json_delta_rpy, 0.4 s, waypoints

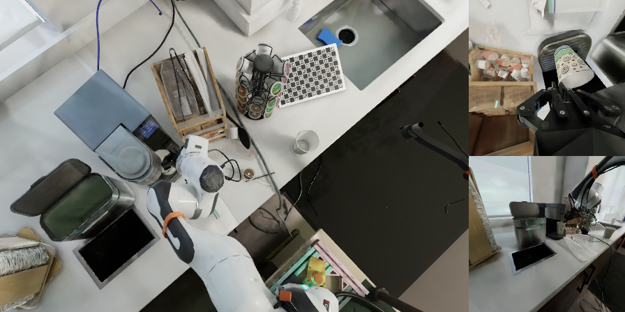R 696 -40 166, 59 9 -80, 10 98 18, 14. Camera 395 -52 1188, 14 -13 -98, -66 -75 1

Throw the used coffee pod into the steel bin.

{"arm": {"position": {"x": -42.4, "y": -2.5, "z": 20.0}, "rotation": {"roll": 0.3, "pitch": 0.5, "yaw": 0.1}, "grip": 0.17}}
